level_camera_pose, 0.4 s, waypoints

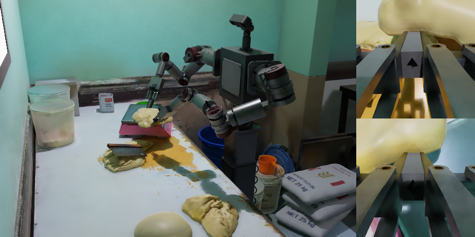R -184 718 2182, -28 83 -49, -87 -1 49, 0. L -135 732 1909, -51 67 53, 73 2 68, 0. Camera 907, 0 34 94, 100 0 0
R454680796472583451413499549000 L466683727449567553573502568000

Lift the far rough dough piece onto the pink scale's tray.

R454682816472583452412499548000 L466686750449557565579500562000
